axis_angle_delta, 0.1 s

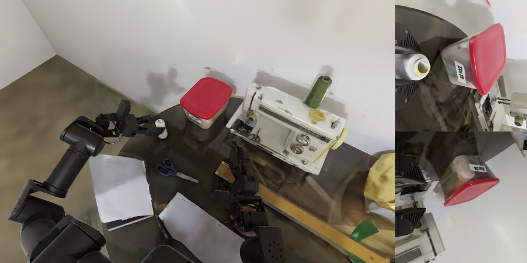R 534 59 143, 81 57 -14, 33 -26 90, 40. L 518 411 82, 70 -48 -53, -57 -82 0, 43. Camera 123 -20 899, 46 28 -84, 50 -86 -1

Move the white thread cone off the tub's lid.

right position: 1.4 3.3 -0.4; rotation: -0.73 -0.50 0.46 5.4; gripper: 4.0
left position: 0.0 0.0 -0.1; rotation: -0.05 0.74 -0.67 0.1; gripper: 6.2
